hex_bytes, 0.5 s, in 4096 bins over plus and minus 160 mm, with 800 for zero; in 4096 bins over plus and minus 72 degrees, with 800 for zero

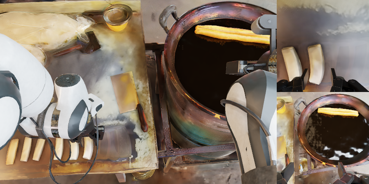R 279 525 337, 3 87 49, 100 0 -6, 90. L -188 935 274, 2 97 -22, 100 0 10, 50. Camera 970, 0 88 47, 100 0 0

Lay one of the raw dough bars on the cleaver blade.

8008008008008008000008097F680E800800800733
